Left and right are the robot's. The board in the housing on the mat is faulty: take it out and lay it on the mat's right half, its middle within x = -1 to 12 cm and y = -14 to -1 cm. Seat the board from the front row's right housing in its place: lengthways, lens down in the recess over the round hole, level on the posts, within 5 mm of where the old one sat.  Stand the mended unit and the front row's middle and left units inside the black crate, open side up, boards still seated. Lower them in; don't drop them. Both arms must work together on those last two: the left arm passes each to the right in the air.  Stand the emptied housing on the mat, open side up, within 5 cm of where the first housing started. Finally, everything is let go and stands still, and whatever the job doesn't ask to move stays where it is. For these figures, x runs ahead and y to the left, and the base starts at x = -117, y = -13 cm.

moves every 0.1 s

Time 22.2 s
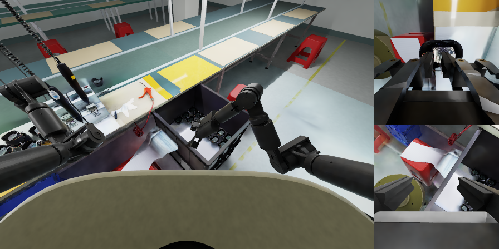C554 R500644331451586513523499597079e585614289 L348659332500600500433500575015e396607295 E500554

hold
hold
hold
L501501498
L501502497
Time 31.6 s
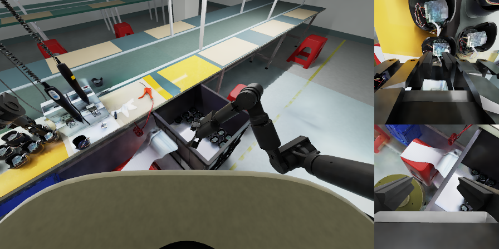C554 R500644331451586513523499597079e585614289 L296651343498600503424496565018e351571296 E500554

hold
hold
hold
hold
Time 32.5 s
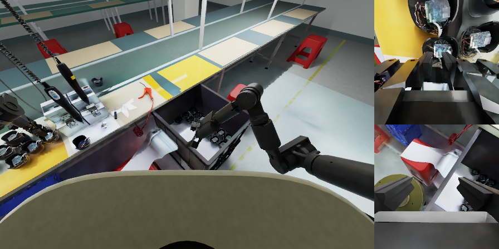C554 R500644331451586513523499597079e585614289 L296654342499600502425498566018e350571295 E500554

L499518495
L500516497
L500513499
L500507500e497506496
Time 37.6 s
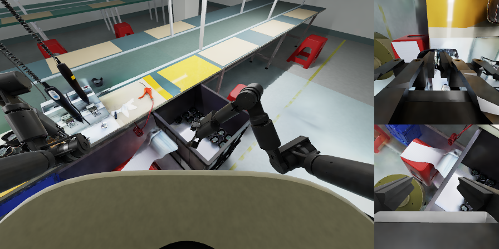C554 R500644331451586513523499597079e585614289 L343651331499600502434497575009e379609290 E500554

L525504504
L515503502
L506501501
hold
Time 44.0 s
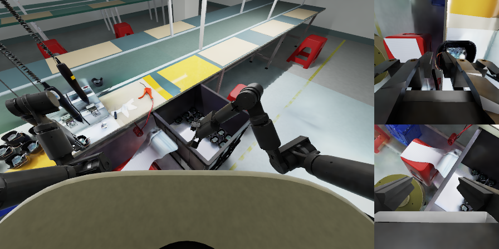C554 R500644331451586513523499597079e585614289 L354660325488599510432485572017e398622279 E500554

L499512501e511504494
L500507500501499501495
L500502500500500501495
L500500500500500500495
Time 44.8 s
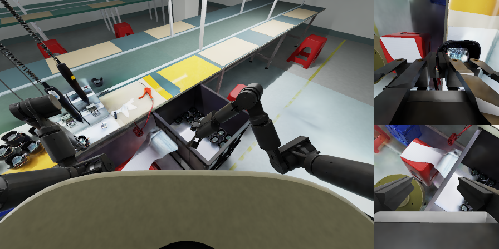C554 R500644331451586513523499597079e585614289 L354663326488599511432484572004e401623278 E500554

hold
hold
L500501500500500500507
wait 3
L500494500
L500488500
L503478501498500499500
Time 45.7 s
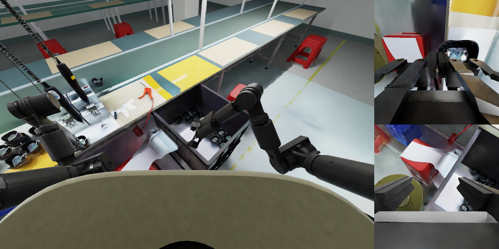C554 R500644331451586513523499597079e585614289 L355660325489599510432485572003e401621280 E500554

L506469503
L521475511499511499506
L536486517499523499500e516491512
L547494522501528499500e525496505
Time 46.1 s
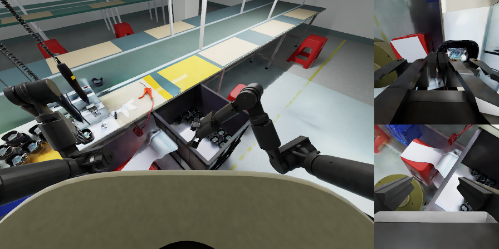C554 R500644331451586513523499597079e585614289 L366651331492599510451487586003e403617286 E500554

L554498526503529499500
L556499526503530499500
L557499525503531500500
L557499523502531500500
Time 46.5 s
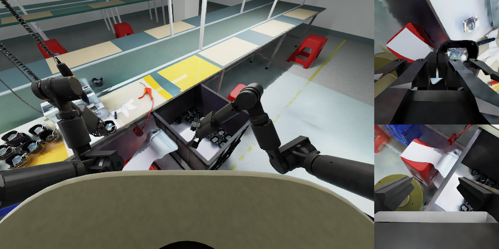C554 R500644331451586513523499597079e585614289 L390649342499598517495483598003e412616286 E500554

L558499521501531499500
L560499518501533499500
L560499514501534499500e501498504
L561499508501535499500e497498505
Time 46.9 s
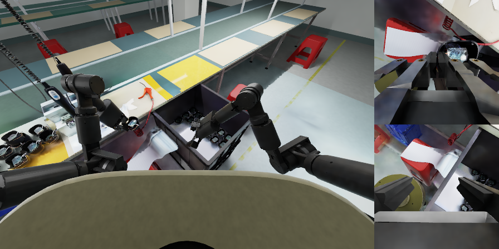C554 R500644331451586513523499597079e585614289 L416649349509598517544481588003e416614288 E500554

L561499503501536500500
L561498498501535500500
L561498493500536499500
L560499486500536499500e496495508
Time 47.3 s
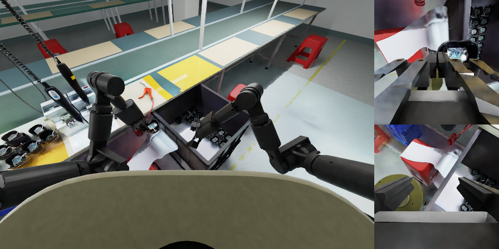C554 R500644331451586513523499597079e585614289 L442649347517598510584480551003e419612290 E500554

L559498483501535499500e493495509
L557499480501536500500
L556499480501535500500
L548499484501529499500e502486513
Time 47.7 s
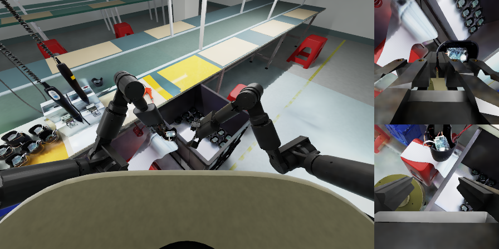C554 R500644331451586513523499597079e585614289 L467648339521598501598479501003e421609293 E500554

L539499487500524499500e497485515
L525499491500516500500
L516498495501509500500
L508499498501505500500e494494507
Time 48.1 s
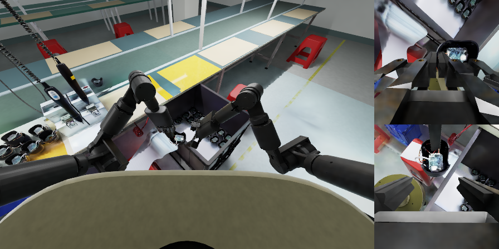C554 R500644331451586513523499597079e585614289 L477647336521598497595479479003e421604297 E500554

Le492496506
hold
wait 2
B501499506
B502499511
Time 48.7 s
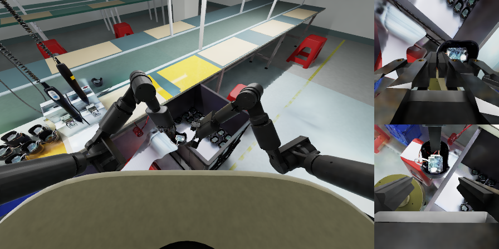C554 R500644331451586512523499597079e585614289 L477647336521598497595479478003e419603298 E500554

B502498516
B503497518
B503497520
B503497520
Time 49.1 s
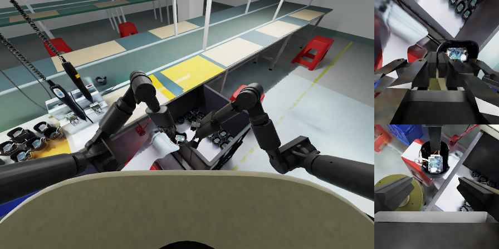C553 R501641334450586512521499598079e587611293 L478645339521598497596479480003e421601300 E500554

B502497520
B502497520
B502497521
B502496521
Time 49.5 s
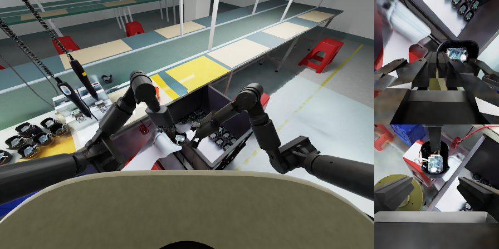C553 R502641334450586512522499598079e587611293 L479645339521598497596479479003e421601301 E500554

B502496521
B502496520
B502496520
B502496520
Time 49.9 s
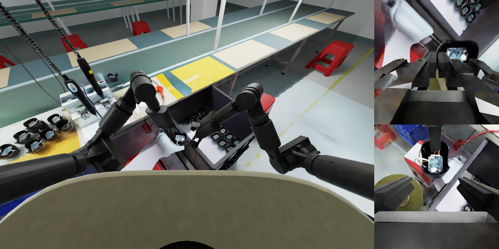C553 R501641334450586512521499598079e587611293 L478645339521598497596479480003e421601300 E500554

B501496520
B501496520
B501496520
B502496520
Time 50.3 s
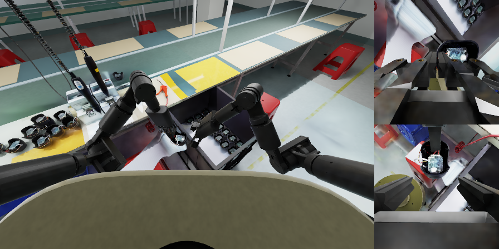C553 R502641334450586512522499598079e587611293 L479645339521598497596479479003e421601301 E500554

B502496520
B502496521
B502496521
B501496521
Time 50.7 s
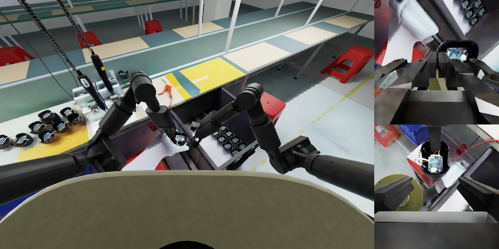C554 R502643334451586513524499597079e586613290 L479647339521598497595479477003e421603302 E500554

B501496520
B501496520
B502496520
B502496520
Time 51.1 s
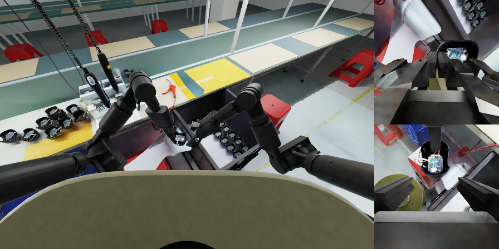C554 R502643334451586513524499597079e586613290 L479647339521598497595479477003e421603302 E500554

B502496520
B502497520
B501497521
B501497521
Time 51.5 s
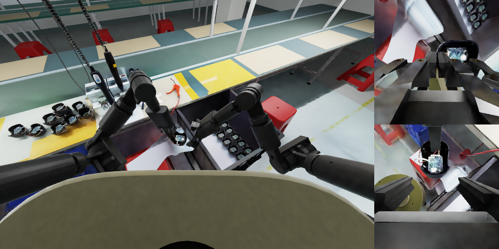C554 R502643334451586513524499597079e586613290 L479647339521598497595479477003e421603302 E500554

B502496521
B502496520
B502496520
B502496520
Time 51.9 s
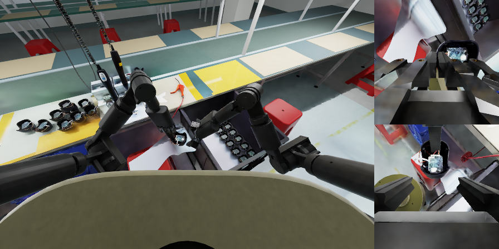C554 R502643334451586513524499597079e586613290 L479647339521598497595479477003e421603302 E500554

B502496520
B502496520
B502497520
B502497520
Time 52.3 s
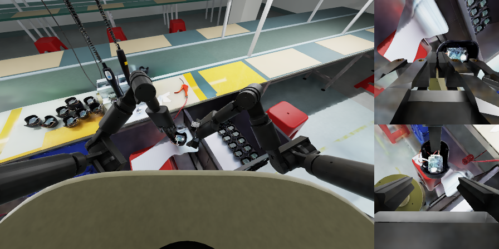C554 R502643334451586513524499597079e586613290 L479647339521598497595479477003e421603302 E500554

B502497521
B502497521
B502496521
B502496520
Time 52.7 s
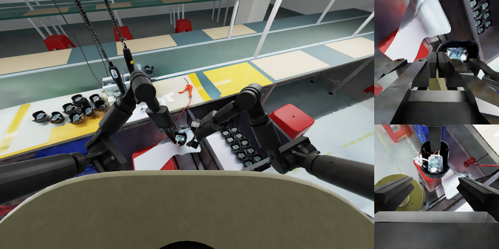C554 R500644333450586512522499597079e585614291 L477648338521598497595479479003e419604300 E500554

B502496520
B502497520
B502497520
B503497520
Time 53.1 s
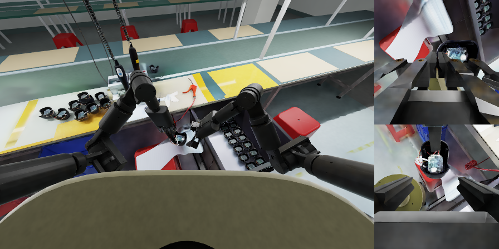C554 R500644333450586512522499597079e585614291 L477648338521598497595479479003e419604300 E500554

B503497520
B503497521
B503496520
B503496521
